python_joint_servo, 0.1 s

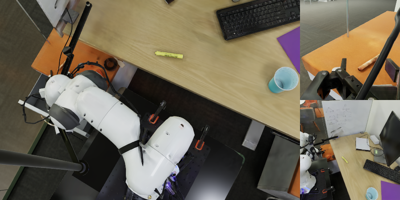R joints 82 87 9 -85 -136 105 -13, 636 -152 570, 64 -72 -25, -75 -66 -3, 70. Camera -2 66 2156, 11 -19 -98, -87 -49 0
arm.servo_j([1.437, 1.513, 0.164, -1.486, -2.371, 1.831, -0.223])
arm.gripper.move(0.070)

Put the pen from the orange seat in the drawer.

arm.servo_j([1.445, 1.509, 0.163, -1.494, -2.341, 1.790, -0.233])
